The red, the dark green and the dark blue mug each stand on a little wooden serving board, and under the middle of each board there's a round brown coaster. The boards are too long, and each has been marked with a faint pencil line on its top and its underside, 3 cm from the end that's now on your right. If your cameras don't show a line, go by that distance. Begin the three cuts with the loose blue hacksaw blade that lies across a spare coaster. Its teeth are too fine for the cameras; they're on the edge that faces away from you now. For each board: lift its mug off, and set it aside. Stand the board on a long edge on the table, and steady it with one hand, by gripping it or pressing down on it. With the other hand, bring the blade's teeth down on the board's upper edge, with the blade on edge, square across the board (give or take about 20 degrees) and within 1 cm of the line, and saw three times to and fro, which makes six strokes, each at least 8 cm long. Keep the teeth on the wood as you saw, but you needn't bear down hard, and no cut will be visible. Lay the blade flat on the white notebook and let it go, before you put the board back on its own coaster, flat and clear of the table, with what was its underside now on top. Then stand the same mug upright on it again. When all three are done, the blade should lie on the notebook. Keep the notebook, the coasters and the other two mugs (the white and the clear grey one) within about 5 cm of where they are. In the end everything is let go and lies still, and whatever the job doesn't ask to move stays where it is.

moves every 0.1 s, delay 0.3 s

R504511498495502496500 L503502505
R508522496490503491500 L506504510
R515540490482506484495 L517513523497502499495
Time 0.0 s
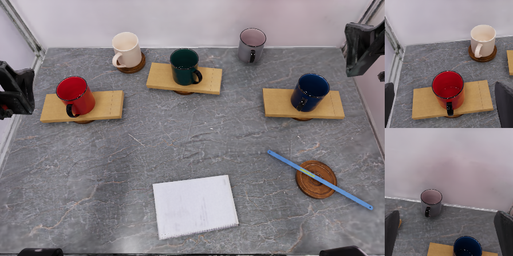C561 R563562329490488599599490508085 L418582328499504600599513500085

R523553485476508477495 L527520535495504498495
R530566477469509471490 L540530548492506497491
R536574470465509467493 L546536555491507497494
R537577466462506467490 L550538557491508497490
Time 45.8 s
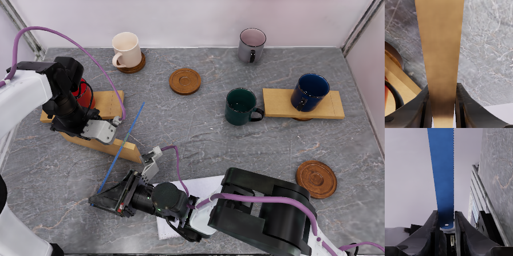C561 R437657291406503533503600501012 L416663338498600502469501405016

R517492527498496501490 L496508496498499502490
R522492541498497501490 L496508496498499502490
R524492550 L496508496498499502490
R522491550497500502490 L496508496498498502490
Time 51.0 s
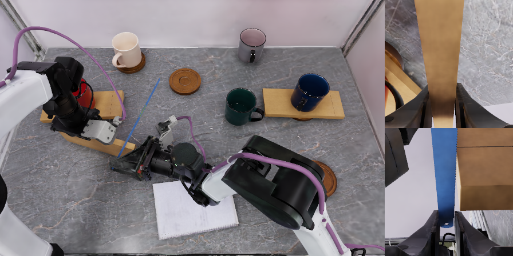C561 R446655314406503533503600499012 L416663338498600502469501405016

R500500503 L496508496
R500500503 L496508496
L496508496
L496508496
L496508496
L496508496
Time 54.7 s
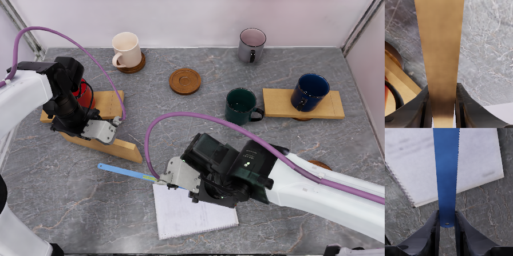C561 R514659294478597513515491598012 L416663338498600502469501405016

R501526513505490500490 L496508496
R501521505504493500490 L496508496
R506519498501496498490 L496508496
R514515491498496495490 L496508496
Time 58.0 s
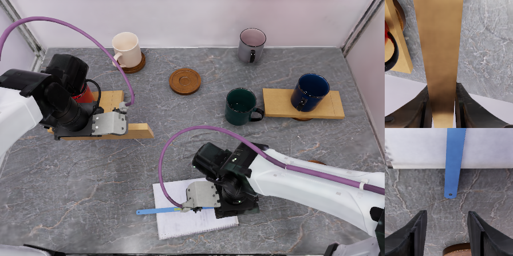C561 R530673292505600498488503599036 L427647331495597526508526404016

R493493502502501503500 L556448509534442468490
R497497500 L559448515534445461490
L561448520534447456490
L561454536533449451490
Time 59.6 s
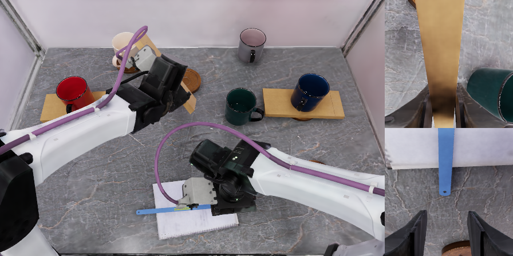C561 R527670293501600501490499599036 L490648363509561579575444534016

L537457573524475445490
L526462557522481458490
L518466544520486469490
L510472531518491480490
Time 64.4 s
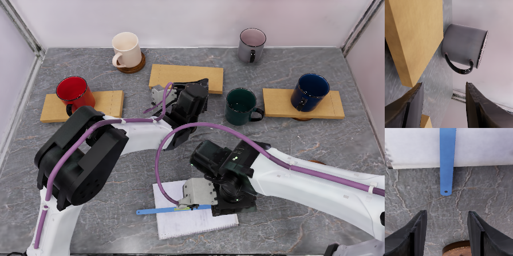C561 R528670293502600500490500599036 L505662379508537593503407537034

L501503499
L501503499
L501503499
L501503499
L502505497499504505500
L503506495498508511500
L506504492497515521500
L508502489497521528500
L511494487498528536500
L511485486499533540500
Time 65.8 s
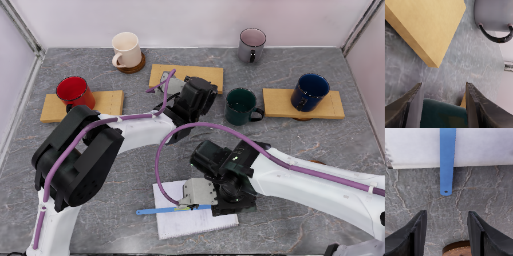C561 R528670293502600500490500599036 L511663376521545587546417533035

L506487485507540539500
L506490485508541538500
L506495485510541537500
L508500486511542536500
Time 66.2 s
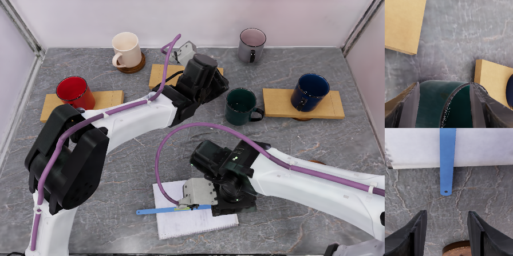C561 R528670293502600500490500599036 L517653374534550580579438505041

L509510486511541534500
L511518485511541533500
L510522486509536529500
L509520488508531524500
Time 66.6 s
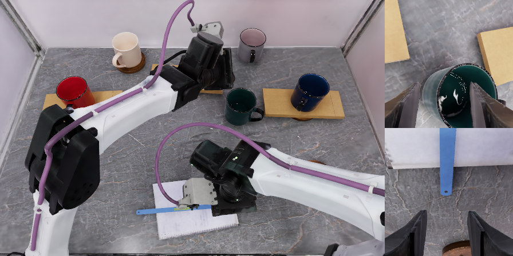C561 R528670293502600500490500599036 L521643373547552571588467467041

L509515490505522517500
L508512492503515511500
L505512493500509507500
L503515494498505504500
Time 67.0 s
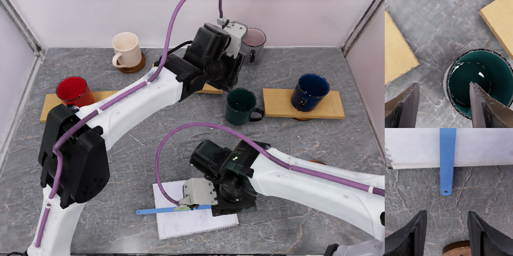C561 R528670293502600500490500599036 L524643372554557562578493438041

L502516495497503503500
L502516495497502502500
L502516495496502502500
L502516495496502502500
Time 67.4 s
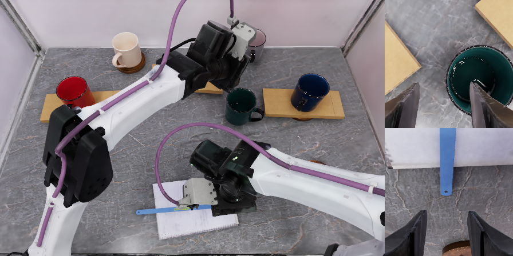C561 R528670293502600500490500599036 L525642371556558559573500431041

L502515496496502502500
L501510497497501502500
L501503498
L501496499
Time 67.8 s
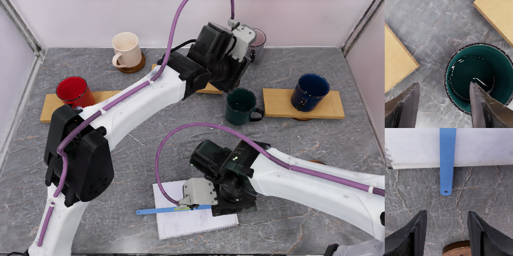C561 R528670293502600500490500599036 L525645371556559557572499430041

L501493500
L501494501
L500494501
L500495501
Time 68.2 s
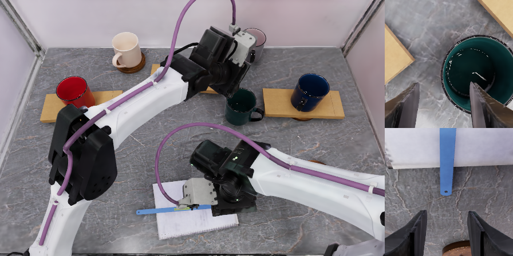C561 R528670293502600500490500599036 L525648370556562555571499430041

L499498501
L499498500
L499498500
L499498501
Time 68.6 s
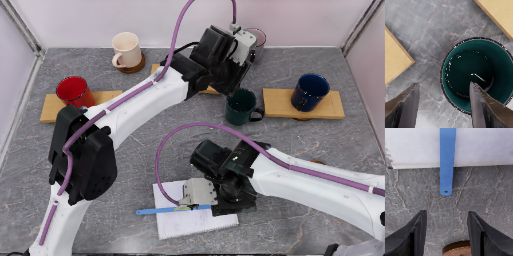C561 R528670293502600500490500599036 L526647370556561556571499430041

L499498500
L499498500
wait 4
L502502502501500499500
L505505504502500498500
L509514506
L512525507
L513537507
L513549507
L511555506497500503500
L508552505497500503500
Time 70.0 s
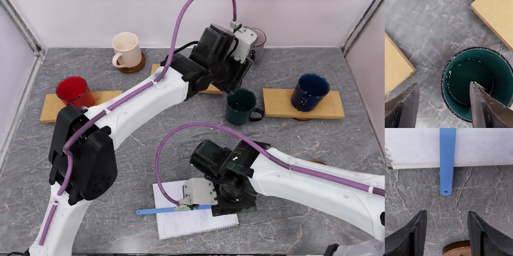C561 R528670293502600500490500599036 L527646372558558558571499430041

L506540504498500503500
L505527503
L504518503
L504515502
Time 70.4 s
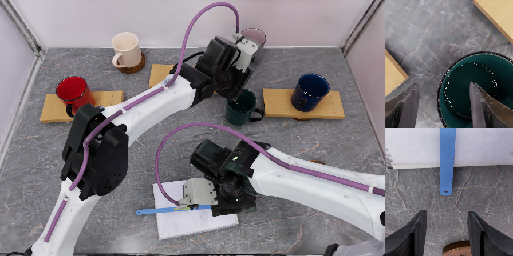C561 R528670293502600500490500599036 L530657373557560556571499429041

L504516501
L503517501
L503517501
L502517501
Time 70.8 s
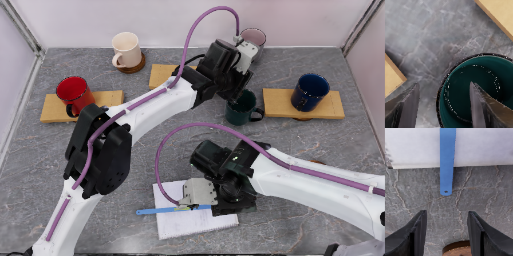C561 R528670293502600500490500599036 L530658374557559556571499429041

L501516501
L501511501
L500503501
L500498501
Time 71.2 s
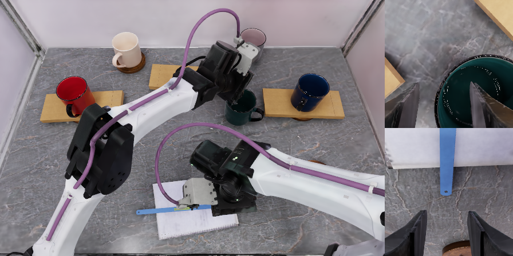C561 R528670293502600500490500599036 L531661374557560556570499429041

L500495501
L500496501
L500497500
L499497500
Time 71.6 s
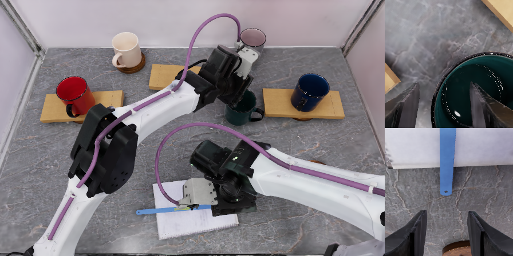C561 R528670293502600500490500599036 L531663374557561555570499429041

L500497500
L500497500
L500497500
L500497500
L500497500
L500498500
L500498500
L500498500
L500498500
L500498500
L500498500
hold
L500499500
L500500500
L500502500
L500501500499500500460
L500501500499500500460
L500501500499500500473
L501502499499500499492
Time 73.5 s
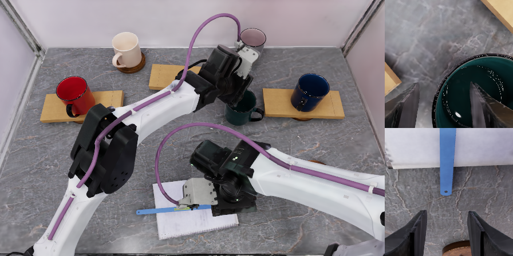C561 R528670293502600500490500599036 L531663374557561556570499429034

L501501500500500499492
L501501500500500499492
L502495500
L503489501500500498492
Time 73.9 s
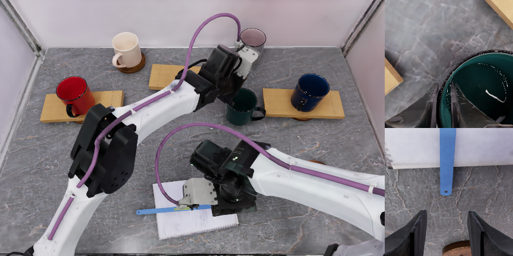C561 R528670293502600500490500599036 L530663374556561556571500429009

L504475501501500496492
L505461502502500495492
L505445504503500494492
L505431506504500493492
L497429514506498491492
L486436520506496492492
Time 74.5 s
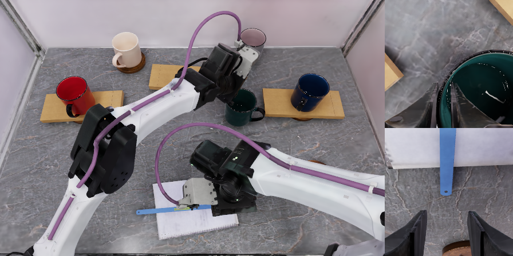C561 R528670293502600500490500599036 L530662373555563555571500429009

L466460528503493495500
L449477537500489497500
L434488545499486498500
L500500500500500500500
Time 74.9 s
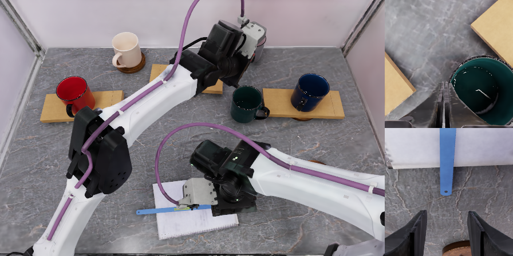C561 R528670293502600500490500599036 L531644377558555559571500430000

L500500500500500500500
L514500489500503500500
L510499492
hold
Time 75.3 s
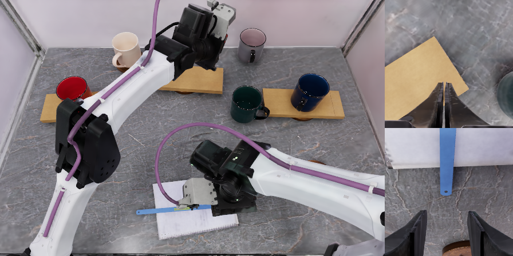C561 R528670293502600500490500599036 L516643389552555566579500438000

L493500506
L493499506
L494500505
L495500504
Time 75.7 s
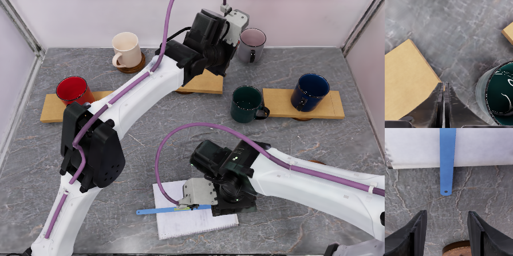C561 R528670293502600500490500599036 L523643384555555563576500435000

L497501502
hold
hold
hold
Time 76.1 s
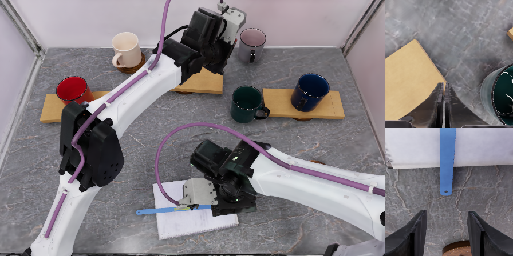C561 R528670293502600500490500599036 L521642386554554564577500436000

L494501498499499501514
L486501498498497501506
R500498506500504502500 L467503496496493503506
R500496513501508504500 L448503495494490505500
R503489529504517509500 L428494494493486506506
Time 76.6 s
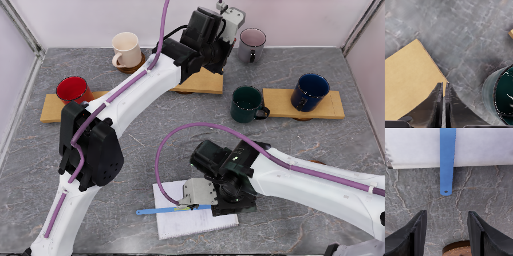C561 R528670293502600500490500599036 L521643386554555564577500436005

R504483544507525514500 L416485495493483506506
R503473564512535521500 L408486492491481506509
R500465579516541526500 L406493489489481507505
R500460589519544528500 L407502485486482508509
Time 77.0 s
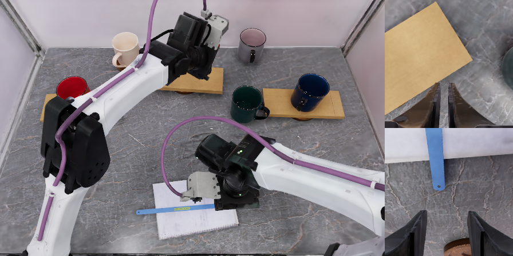C561 R531670297501600500498500600036 L507647384546563563581499442007

R502458592521545529500 L408509482485482508505
R503459594522544529506 L409511479483483508509
R504460596523544528506 L409510478483483507505
R505465599523543528505 L409507478483483506509
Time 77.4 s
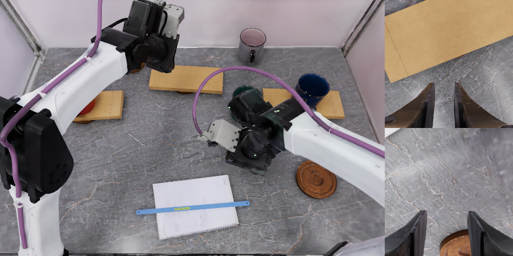C561 R537662318486598516540491591036 L479642383531569565591499458017

R506469601524542528500 L410507476483483506505
R507477591523537526500 L411508474482484505508
R507481583522532523500 L414507473481485504505
R503484564517523517500 L416503475482486503509
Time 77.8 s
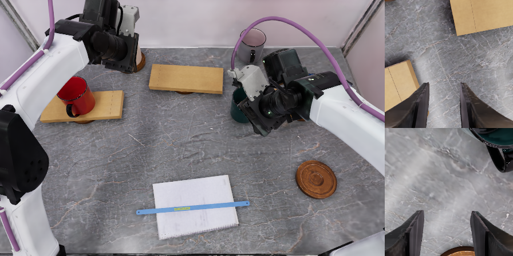C561 R542653343479588543577488563041 L450643381516579560597499476026

R501486551514516512500 L418500479484487502506
R498485536511509508500 L428505483484489501507
R497485528510506506500 L438516484483490500500
R498485523509504504500 L458521487485494499500
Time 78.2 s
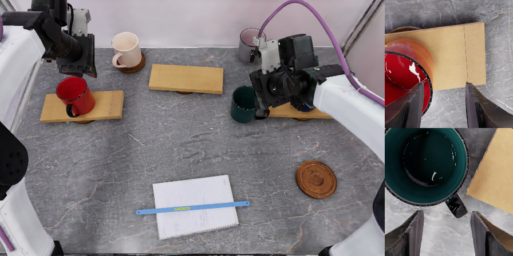C561 R546653360480579558593497536041 L421642376503586551600499496036

R497486522508503504500 L474519489488496499500
R497486521508503503500 L490514490491500499500
R498487521508503503500 L499510492494501499500
R498488518507502503500 L503510492494502499500
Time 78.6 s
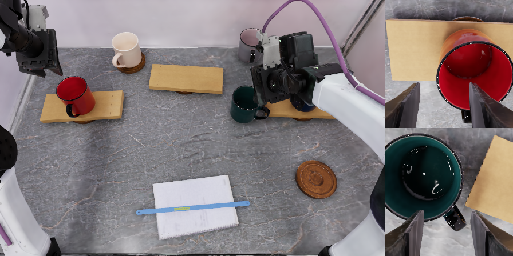C561 R545652363480577561595499533041 L400641375495590544599500510040

R499492513505501502500 L503511492494502499500
R500496507 L503512492494502499500
R499499502 L503511493495502499500
L502510495495502499500
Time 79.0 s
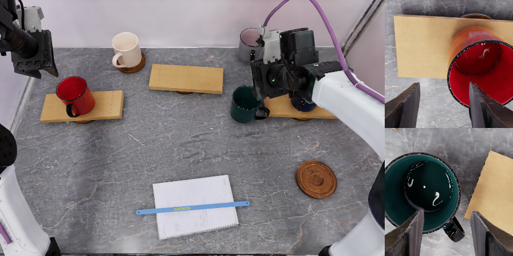C561 R545650367479573565595500531041 L398641374495590543599500511040

L502509496496501499500
R499501498 L501508497497501499500
R500501498 L501503499
R500501498
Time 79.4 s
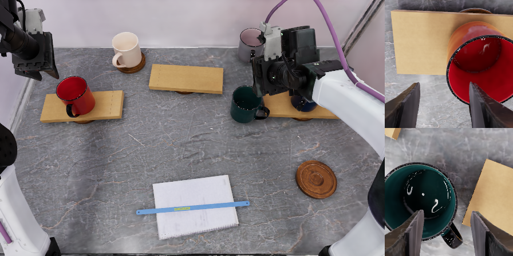C561 R545649369479571567595500530041 L398643373496592540600500510040

R500501498
R500501498
R500501498
R500501498
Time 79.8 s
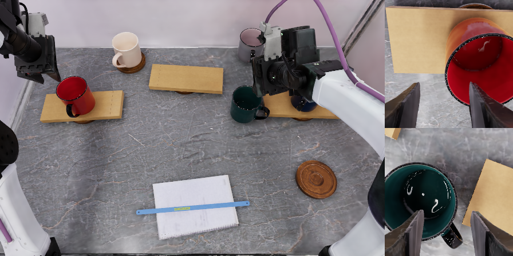C561 R545649369479571567595500530041 L399645372497593538600499509040

hold
hold
R500501499
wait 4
R501504503501501500500
R501506507
R502516512503501500500
R502526516503501500500
R501532517503501500500 L500498500
R501537513 L500498500
R501535509501501500500 L500498500
R501531506 L500497500
R501522505501501500500 L500497500
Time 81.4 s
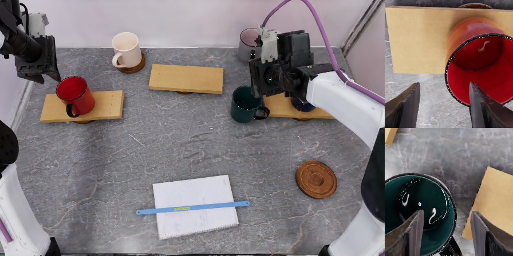C561 R544655372479571567595500530041 L399645372497593538600499509040

R502517503 L500497500
R502511502 L500497500
R502508501 L500497500
R502508500 L500498500
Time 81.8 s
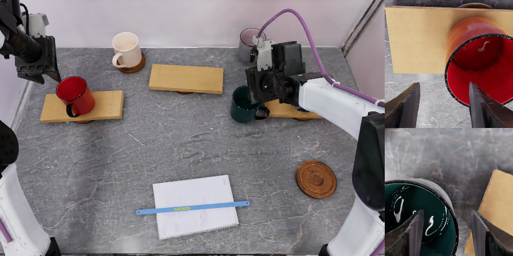C561 R544664373479572566595500530041 L399645372497593538600499509040

R502508499 L500498500
R502507499 L500498500
R502505500 L500498500
R502502501 L500498500
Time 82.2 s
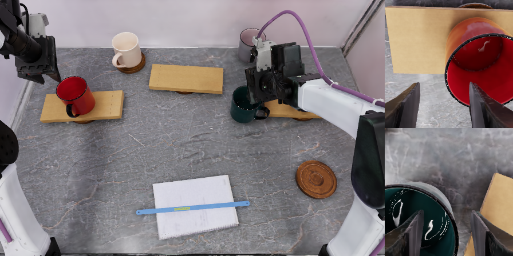C561 R544664374479571567595500530041 L399645372497593538600499509040

hold
hold
hold
hold
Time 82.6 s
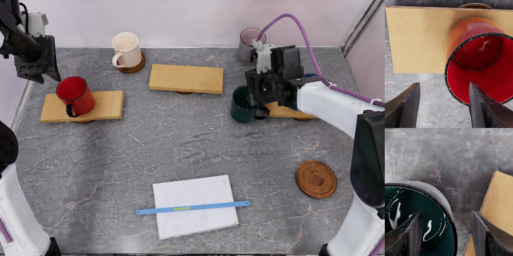C561 R545666374480571567596500529041 L399644372497592538600499509040

hold
R500500499499500500460
R499500499499500500460
R499500499499500500473
R499500499499500500492
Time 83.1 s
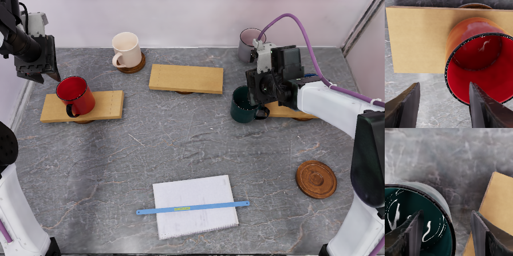C561 R545666374480571567596500529035 L399644372497592538600499509040

R499500499499500500492
R499500498499500500492
R498497499
R498495500
R499489501500500501492
R499483502501500501492
R500486501500500501492
R499488499499500500492
R499488500
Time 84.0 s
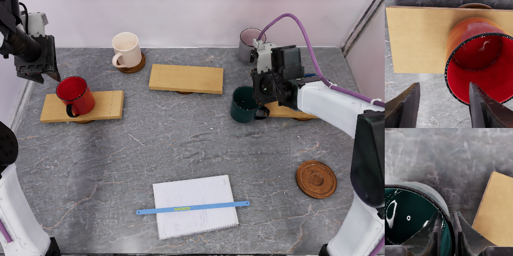C561 R545666374480571567596499529009 L399644372497592538600499509040

R499487501
R500487501
R499487502
R499487502
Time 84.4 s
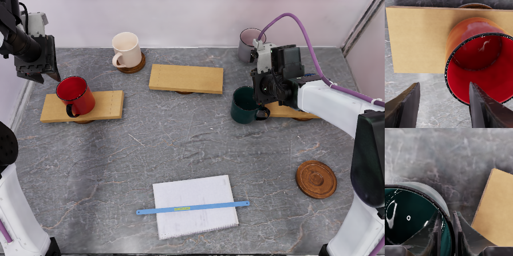C561 R545666373481572566596500529009 L399644372497592538600499509040

R499488502
R499488503
R498488504503500501492
R498488505503500501492
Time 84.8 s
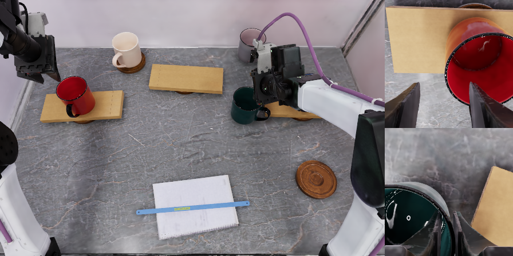C561 R545666373481573565596500529009 L399644372497592538600499509040

R498488505504500501492
R499488506504500501492
R499489506505500501492
R499489506505500501492
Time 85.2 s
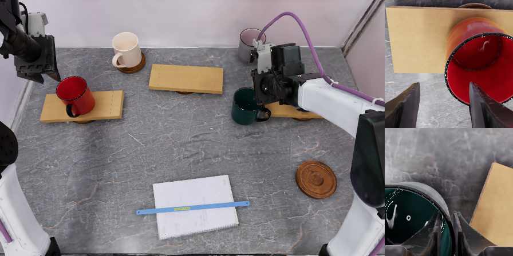C561 R546666372481575564596500528009 L399644372497592538600499509040

R498489506504500501492
R499489506504500501492
R499491506504500501492
R499493505503500501492
R498495504
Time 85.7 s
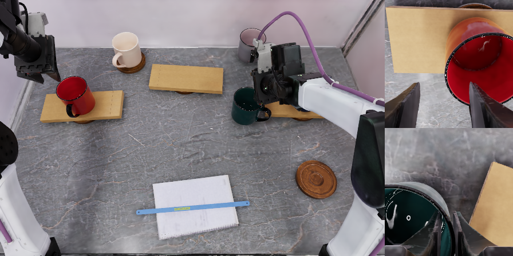C561 R546665372481574564596499528009 L399644372497592538600499509040

R499498502
hold
hold
hold
